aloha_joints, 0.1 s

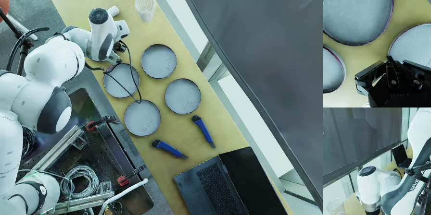R joints 35 62 4 -86 -7 149 5, 525 430 17, 0 0 -100, -62 78 0, 3. Camera 500 -61 1185, 7 12 -99, 87 -49 0
[0.611, 1.087, 0.079, -1.502, -0.126, 2.601, 0.085, 0.03]

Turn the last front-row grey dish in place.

[0.613, 1.062, 0.076, -1.524, -0.126, 2.598, 0.092, 0.00]
